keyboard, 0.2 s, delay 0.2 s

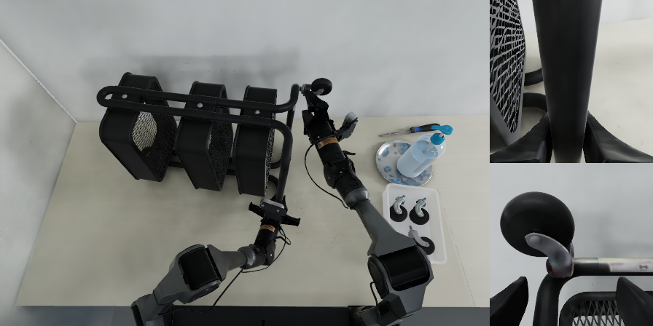R 154 691 530, -25 4 97, 2 100 -3, 73. L 78 952 345, 31 37 88, 94 2 -34, 22. Camera 1034, -4 89 45, 100 4 0

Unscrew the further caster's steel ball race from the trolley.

R> r1 L> x22
